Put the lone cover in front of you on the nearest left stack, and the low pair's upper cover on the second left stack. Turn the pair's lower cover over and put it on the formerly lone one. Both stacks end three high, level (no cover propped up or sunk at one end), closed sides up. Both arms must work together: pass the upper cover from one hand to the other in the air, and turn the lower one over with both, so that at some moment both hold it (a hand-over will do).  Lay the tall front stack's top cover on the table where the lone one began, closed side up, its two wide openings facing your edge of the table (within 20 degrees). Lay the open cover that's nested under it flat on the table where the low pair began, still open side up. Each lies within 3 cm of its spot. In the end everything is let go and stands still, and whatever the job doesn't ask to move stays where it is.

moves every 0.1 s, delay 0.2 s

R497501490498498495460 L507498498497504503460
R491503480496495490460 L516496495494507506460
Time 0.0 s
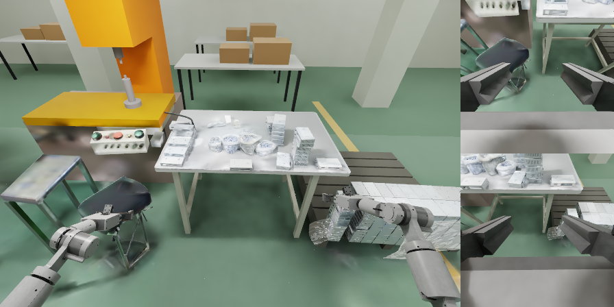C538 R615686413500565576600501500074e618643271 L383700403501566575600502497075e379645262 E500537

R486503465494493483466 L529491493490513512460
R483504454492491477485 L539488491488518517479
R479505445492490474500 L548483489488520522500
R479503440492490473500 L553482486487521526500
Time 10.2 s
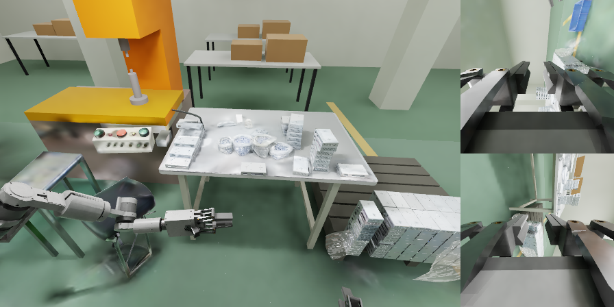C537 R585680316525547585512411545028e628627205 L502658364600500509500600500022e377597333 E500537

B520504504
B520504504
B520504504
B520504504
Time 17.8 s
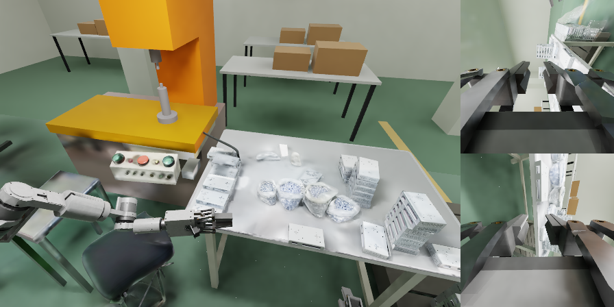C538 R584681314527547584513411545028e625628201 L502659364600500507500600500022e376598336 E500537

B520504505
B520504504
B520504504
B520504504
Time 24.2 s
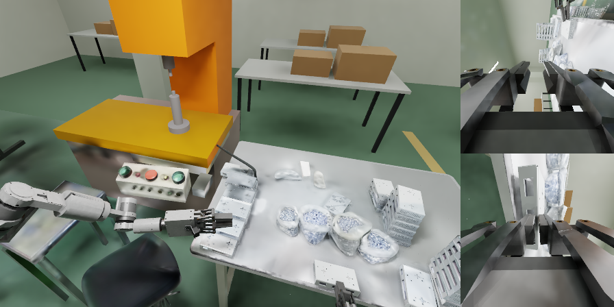C538 R591701327526539588511408537007e630638215 L503662363600500508500600500022e377601334 E500537

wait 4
R499491498
R498482497
R492476500501494501494
R486474505501488502494
R477481517502476502494
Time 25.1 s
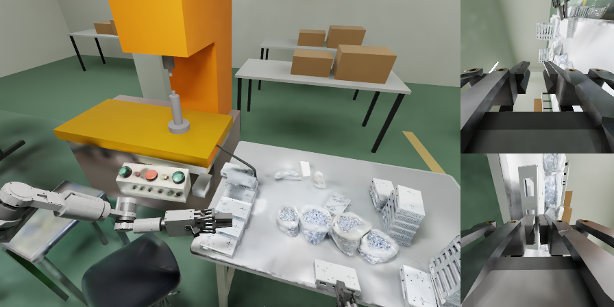C538 R590696326524539589510408538007e633636214 L503662363600500508500600500022e377601334 E500537

R467490527503467504494
R465492531503464504494
R463490533503463503494
R464488532503464503494
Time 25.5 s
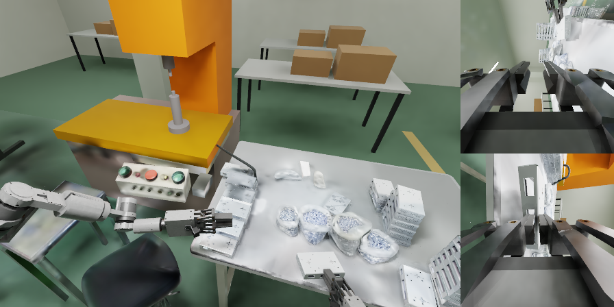C538 R578689334487537592501407538007e654631223 L503662363600500508500600500022e377601334 E500537

R465486530503465503494
R467485527502467502494
R470484526502470501494
R472484524502474501494e506489550
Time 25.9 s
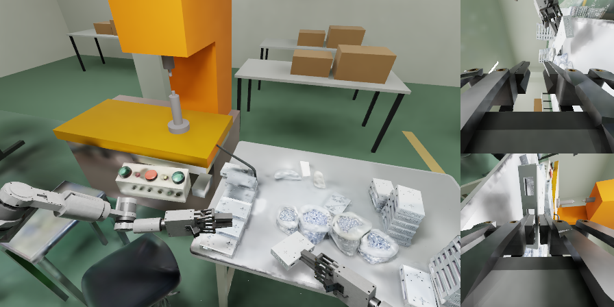C538 R562684346440532574488406531007e675623251 L503662363600500508500600500022e377601334 E500537

R473485520502476500494
R474482519501478501494
R474482520502478501494
R473481519503477502494e475509541
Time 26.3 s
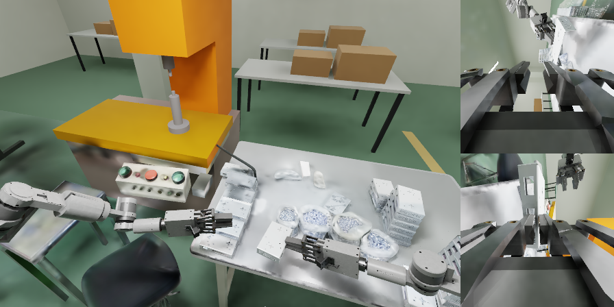C538 R549678354416530546478405523007e677619273 L503662363600500508500600500022e377601334 E500537

R473479518504477503494
R474479515504479504494
R475479514504480504494
R479481512504483504494
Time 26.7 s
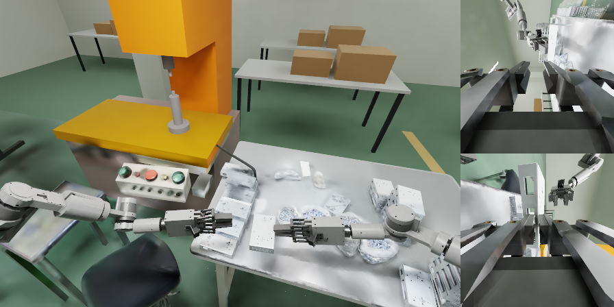C538 R539671361405527517474404511007e667621291 L503662363600500508500600500022e377601334 E500537

R482483510504487504494
R487488506502490503494
R491492505502493502494
R495496503501497501494
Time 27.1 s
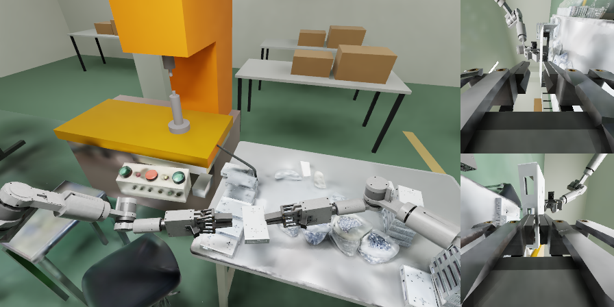C538 R532664366402522497478402500007e654621306 L503662363600500508500600500022e377601334 E500537

R498498500
hold
hold
hold
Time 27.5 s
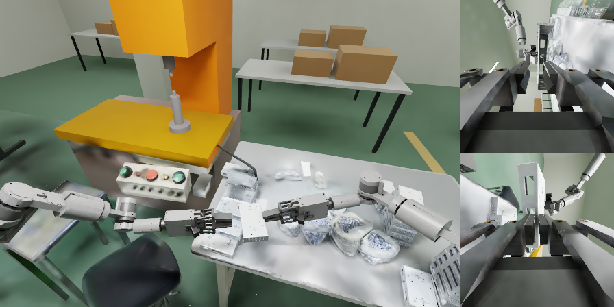C538 R531663367402521493479402498007e650621310 L503662363600500508500600500022e377601334 E500537

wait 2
L503503498501499500500
L506506495501498499500
L511504498
L516502500
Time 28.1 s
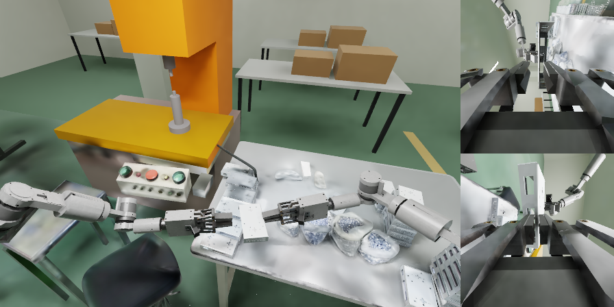C538 R531664366403521493479402498007e650621310 L503662364600500509500600502022e378601334 E500537

L518500502
L518500501
L514500501500500500494
L511500501500500500494
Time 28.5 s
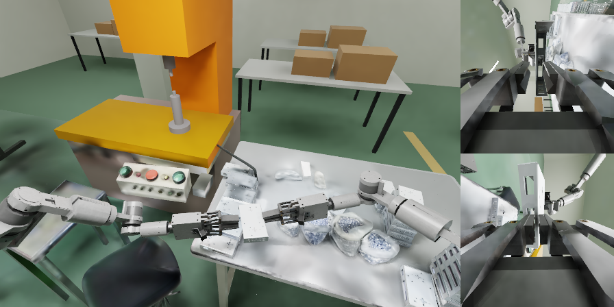C538 R531664366403521493479402498007e650621310 L508664363600499510500600501022e381604333 E500537

L508500501500500500486
L505500500499500500490
L502500500499500500488
hold
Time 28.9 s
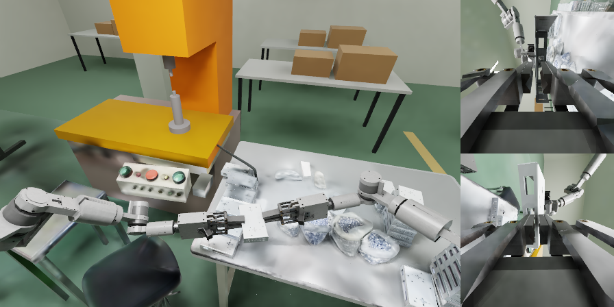C538 R531664366403521493479402498007e650621310 L513664363600500510500600501007e385605333 E500537

hold
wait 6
R499500500500500500514
R499499500500500500508
R510497501499500500523
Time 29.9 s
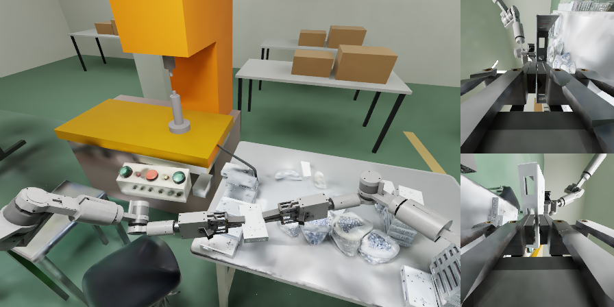C538 R531664367403521493479402498007e650620310 L513664363599500510500600500002e386605333 E500537

R520496502499501500516
R529503501492510501512 L497501500495496499498
R535511500485519501500 L493501499489492498498
R537524496477529501500 L486503497480486496498
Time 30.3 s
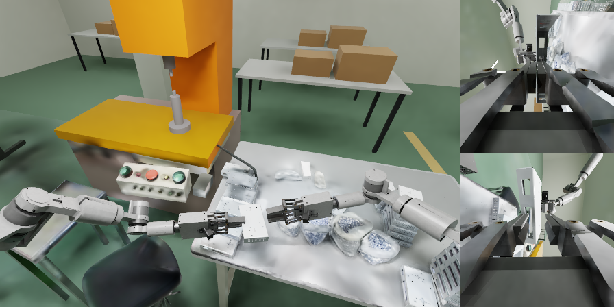C538 R535662367402520495480402502028e654620307 L514663364599500511501600499002e384605332 E500537

R536531494471535502500 L481505497474482494498
R537534491471536502500 L478510495470478494498
R536532491472537503500 L476512496468475495498
R536531490474536503500 L477515494474475497498
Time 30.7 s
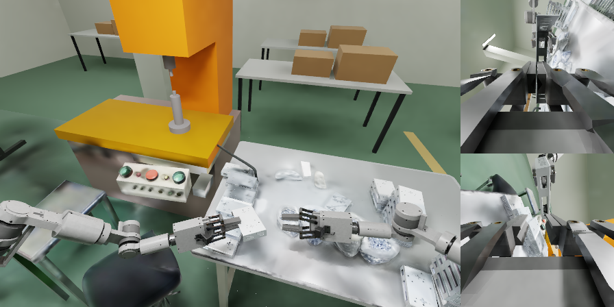C538 R550671366407522531493410543028e671620285 L509664362594500533511595471002e374611325 E500537

R536529489476535503500 L479518494482475500498
R536528489478536502500 L482520492492476504498
R536527489478536502500 L484520491501477507498
R536525488479535500500 L484521488511477513498
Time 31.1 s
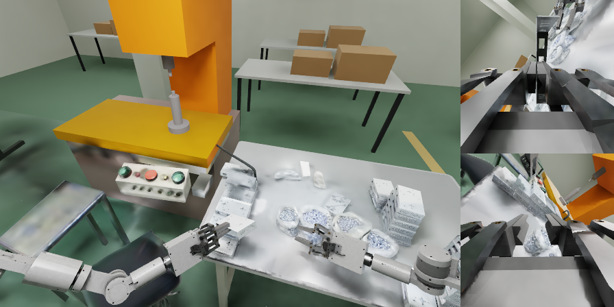C538 R565682364433535565529432567028e680617269 L499670361576512564527584453002e366626306 E500537

R536525487479535498500 L483522485517477520498
R536522487479534497500e466533487 L484522482519480521498
R537520488480534495500e455539489 L485521482521483520498e552519455
R537518485480535493500 L490521489516489515498e543511468
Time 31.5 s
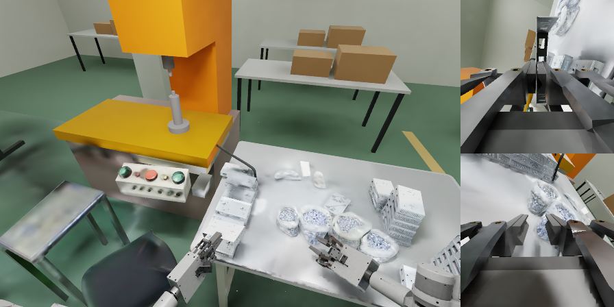C538 R582693360472558576563452560028e674623266 L491678357547511587518596478002e380640286 E500537

R538514485480536491500 L497521494509494509498
R540509484481538489500 L500518500505497505498
R543507482480540486500 L501515502502499502498
R543501479481540483500 L502508500
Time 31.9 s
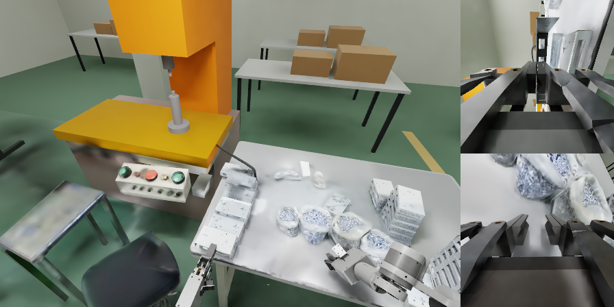C538 R600700354518579559584456533028e651638268 L487688353533501595500600499002e396645274 E500537

R542497477483540481500e432503543 L501502500
R541494476485539478500e441495542
R540492475486537476500
R536491477488531478500
